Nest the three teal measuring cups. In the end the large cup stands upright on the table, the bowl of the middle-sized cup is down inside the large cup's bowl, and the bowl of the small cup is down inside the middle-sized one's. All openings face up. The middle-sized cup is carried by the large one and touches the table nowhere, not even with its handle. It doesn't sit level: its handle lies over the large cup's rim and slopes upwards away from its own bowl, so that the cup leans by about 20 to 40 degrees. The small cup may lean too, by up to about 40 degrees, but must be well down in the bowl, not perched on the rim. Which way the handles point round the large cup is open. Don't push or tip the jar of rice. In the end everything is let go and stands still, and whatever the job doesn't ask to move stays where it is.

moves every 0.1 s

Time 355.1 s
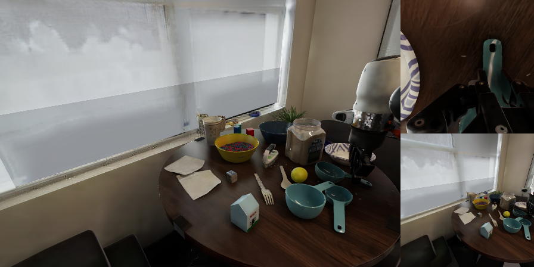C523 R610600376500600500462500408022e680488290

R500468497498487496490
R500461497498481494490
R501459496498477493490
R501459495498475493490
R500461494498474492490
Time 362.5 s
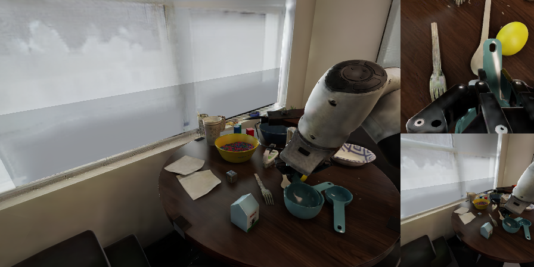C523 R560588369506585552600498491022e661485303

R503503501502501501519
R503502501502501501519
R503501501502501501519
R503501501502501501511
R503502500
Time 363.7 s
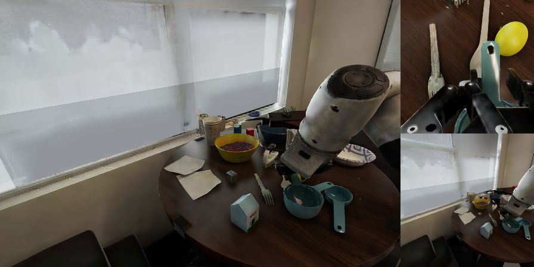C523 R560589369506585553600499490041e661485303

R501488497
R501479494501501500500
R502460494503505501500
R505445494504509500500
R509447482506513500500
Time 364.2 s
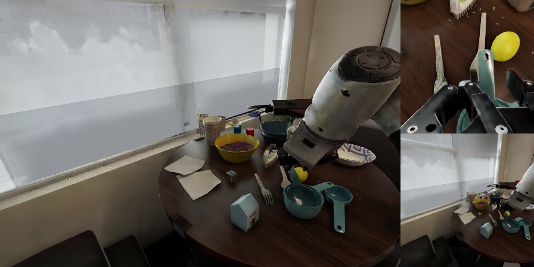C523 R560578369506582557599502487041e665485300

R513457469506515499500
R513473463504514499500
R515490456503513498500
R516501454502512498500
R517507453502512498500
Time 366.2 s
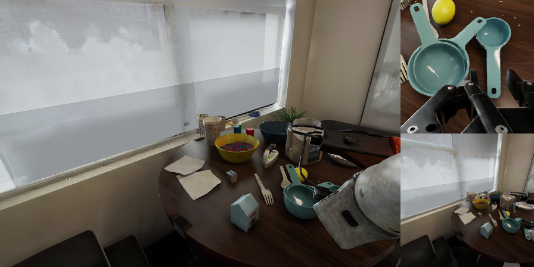C523 R572586337526569567589510456041e662485295

R505506487498504496500
R504504488498503496500
R504502489498503496500
R504501489498503496500
R504501489498503496500
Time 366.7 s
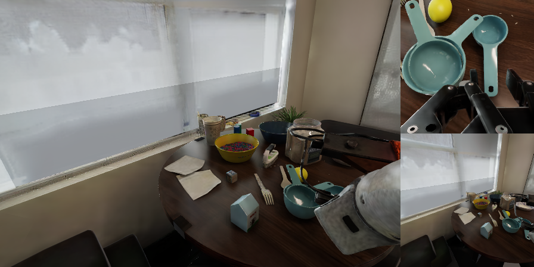C523 R573587336528569567589508455041e661485295

R502501491498503497500
R499500494499502498500
R498500497
R498500500
hold
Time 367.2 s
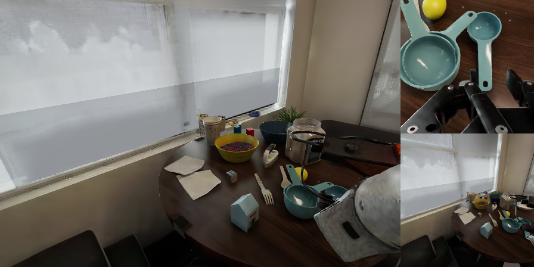C523 R573588334530569566588506453041e659485296

hold
hold
hold
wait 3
R502507504
R504515507
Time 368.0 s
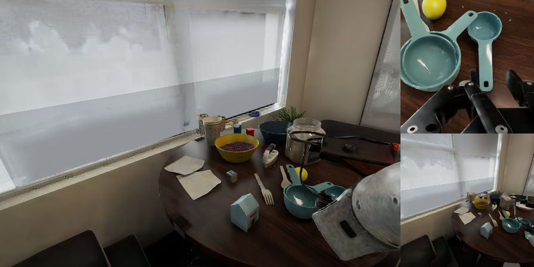C523 R573588334531569565588505453041e658485296

R506525512
R506534515
R504536516499499501500
R502534517
R500526515
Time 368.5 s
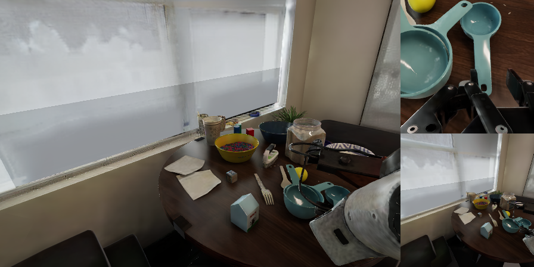C523 R576597337534569564587504450041e655485298

R498520513501497501500
R497513510501497502500
R496509508501497502500
R496507507501497502500
R496506507501497502500
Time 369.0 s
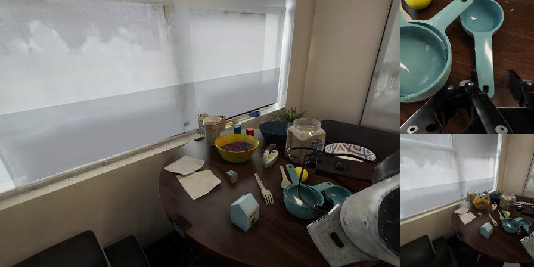C523 R577599338534569564587503450041e653485299

R496506507501497502460
R496506507501497502460
R498506506501497502463
R499504504500498501472
R500503501500499501479
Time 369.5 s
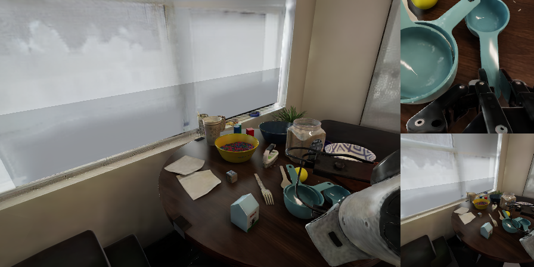C523 R576600340532569565588505452021e653485299

R501503500500499500480
R501503499499499500480
R501503499
R501503499
R501503499
R501503499
R507501492
R513499486
R520497479
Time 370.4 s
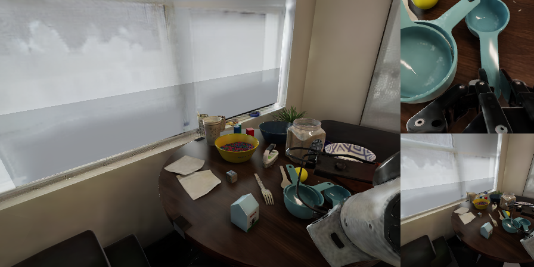C523 R576600339531569566588505453021e654485298

R525495473
R524481474
R521467477
R511449485496505502490
R502436491493508503490
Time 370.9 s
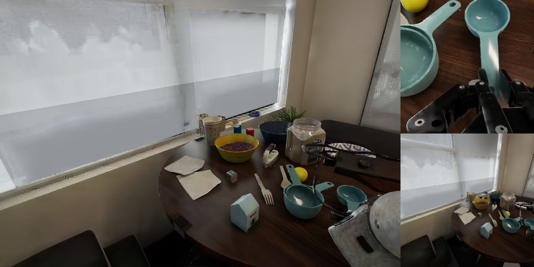C523 R580594334530570565587507452021e662485295

R489430495489513506490
R478430498484517507490
R469443500483518508490
R463456502482518507490
R466470500485514505490
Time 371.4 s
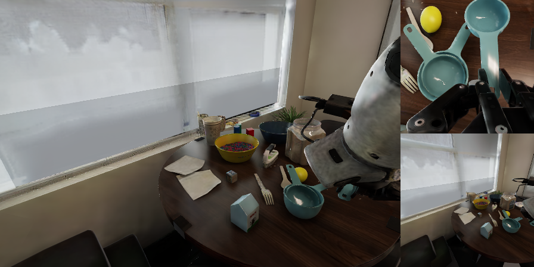C523 R571574336528582550575513435021e666486295

R463483499485513504490
R458491497486513504490
R455494497486514504490
R454495498487513505490
R457496498488512505490
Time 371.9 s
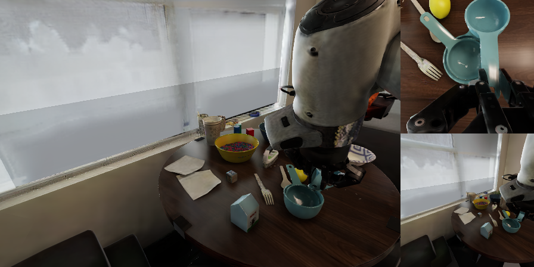C523 R558572339527589537565511425021e656485300

R462496497490510505490
R467496495491509505490
R472495493492507504490
R479495492493505503490
R482495492493504503490
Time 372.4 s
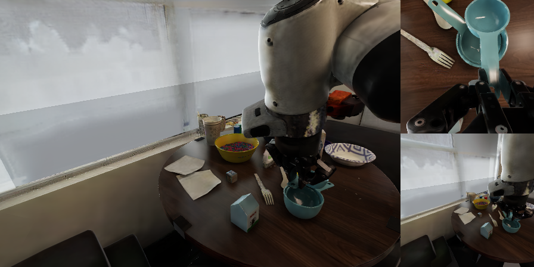C523 R548572341525593528556510418021e648486304

R484495492494504502490
R484495492494504502490
R484495492494503502490
R484496492494503503490
R485496493494503502490
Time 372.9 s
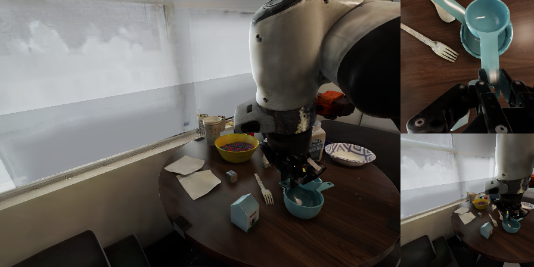C523 R544572342523594526553510416021e645486305

R488496492494502502490
R491495492495502501490
R493495491495501501490
R494495490496501500490
R495495490496500500490
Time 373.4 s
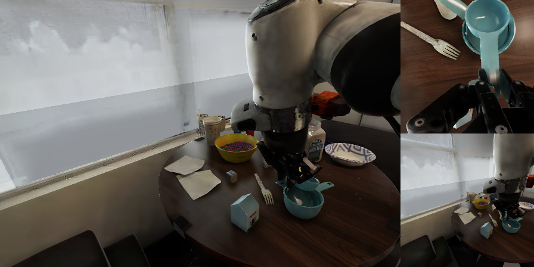C523 R543572342522594524551510415021e645487306

R495495490496500500490
R496495492496500500490
R498496494497500499490
R501498496
R503499498
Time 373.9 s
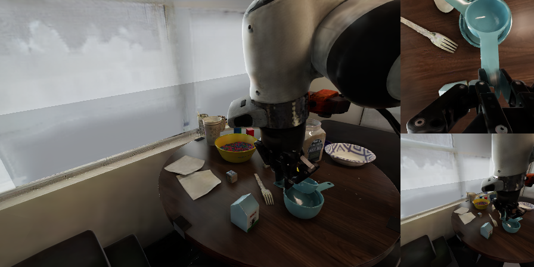C523 R541571340521596521550508414021e644487306

R503500499
R503499500
R502499500
hold
hold
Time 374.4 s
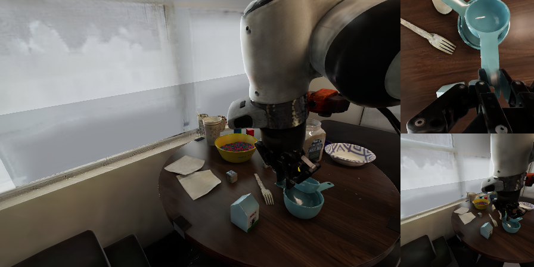C523 R541571340522595520551506414021e643487307

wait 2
R499510501499500500490
R498521502498500499490
R497529502
R497534502
R497534502
R497532501
